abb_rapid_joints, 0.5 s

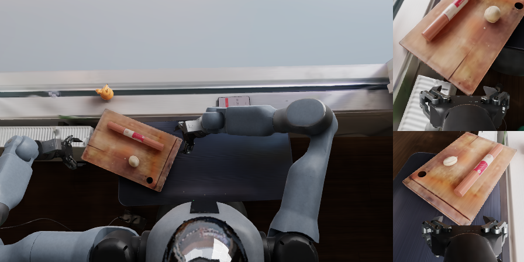R joints -151 -73 80 91 63 -11 -20, 362 113 36, -13 54 -83, 97 24 0, 99. L joints 138 2 -71 -77 -26 -13 54, 314 530 29, 9 -33 -94, -97 -23 -1, 102. Camera 150 8 1225, 22 1 -98, 0 -100 -1
T_ROB_R: MoveAbsJ [-151.3,-73.2,80.3,90.6,62.7,-10.6,-20.3], vmax, fine, tool0;
T_ROB_R: g_MoveTo 98.9;
T_ROB_L: MoveAbsJ [138.4,1.7,-71.2,-77.1,-25.8,-12.7,54.3], vmax, fine, tool0;
T_ROB_L: g_MoveTo 101.7;

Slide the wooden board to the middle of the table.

T_ROB_R: MoveAbsJ [-151.9,-73.1,80.0,90.2,62.4,-10.3,-20.2], vmax, fine, tool0;
T_ROB_R: g_MoveTo 99.9;
T_ROB_L: g_MoveTo 102.3;
